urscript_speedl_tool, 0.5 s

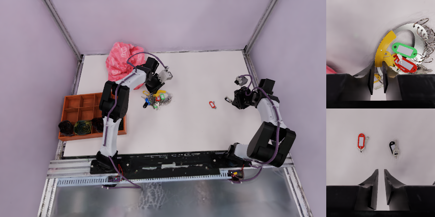R 384 849 485, -36 72 60, 86 1 50, 15. L -53 926 609, 38 90 23, 45 4 -89, 17. Camera 947, 0 89 47, 100 0 0

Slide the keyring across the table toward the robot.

speedl(in_tool([0.000, 0.000, 0.000, 0.00, 0.00, 0.00]), a=5) # right
rq_move(213) # right
speedl(in_tool([-0.030, 0.049, -0.016, 0.26, -0.01, -0.47]), a=5) # left
rq_move(255) # left
